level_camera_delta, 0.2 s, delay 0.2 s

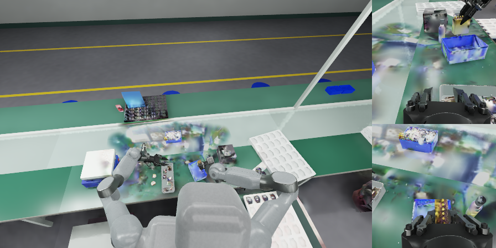R 135 1207 582, -25 80 55, 91 0 41, 26. L -123 1264 617, 83 55 9, 11 0 -99, 44. Camera 1332, 2 78 63, 100 -2 0

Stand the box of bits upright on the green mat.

R599538495500502500492 L500500500500500500501
